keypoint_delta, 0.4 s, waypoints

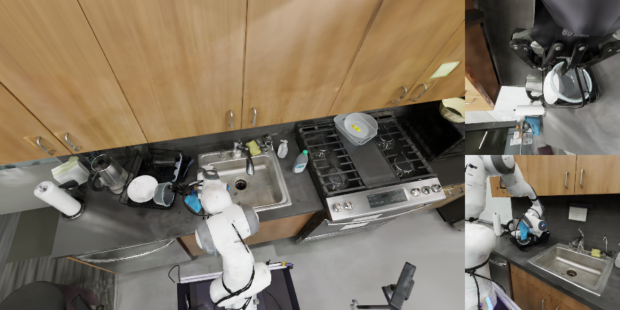R -345 1242 580, -94 31 15, 30 95 -5, 39. Camera 1576, 0 84 55, 100 0 0

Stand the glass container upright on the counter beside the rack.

R433524512501502499498494500
